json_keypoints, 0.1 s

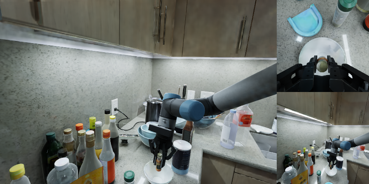R 660 91 106, -13 30 -95, 92 38 0, 22. Camera 286 454 524, 82 -53 -21, -54 -84 3
{"arm": {"points": [675.1, 55.0, 219.7, 640.4, 82.8, 106.3, 678.8, 98.8, 106.1]}}

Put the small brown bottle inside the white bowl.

{"arm": {"points": [674.7, 55.3, 213.8, 650.0, 87.2, 100.4, 668.5, 94.9, 100.3]}}
